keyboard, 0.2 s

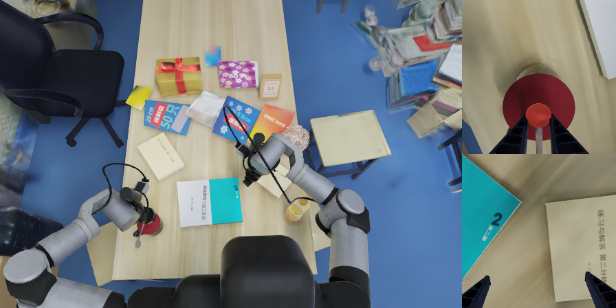R 89 1125 410, -15 98 15, 69 0 72, 89. L -325 1137 248, 5 98 18, 98 0 -22, 21. Camera 1275, -1 92 40, 100 1 0

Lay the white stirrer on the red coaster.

R> x1 L> d2 f12 w7 x21
